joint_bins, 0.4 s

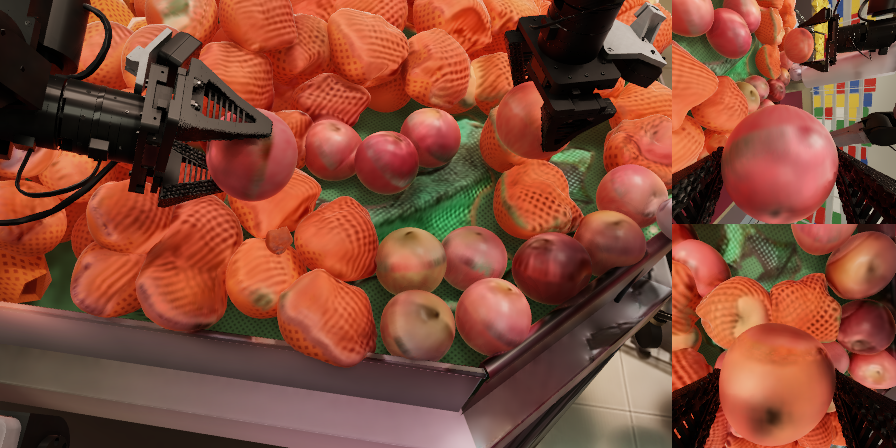R joints 13 118 113 -81 -2 90, 400 -174 162, 8 5 -100, -97 -22 -8, 88. L joints -2 74 55 -45 62 -17, 260 118 223, 17 -89 -42, -14 -45 88, 86. Camera -77 -1 548, 63 7 -78, 8 -100 -3

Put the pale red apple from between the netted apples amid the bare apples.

152 139 135 123 120 152 211 128 128 128 128 128 128 204
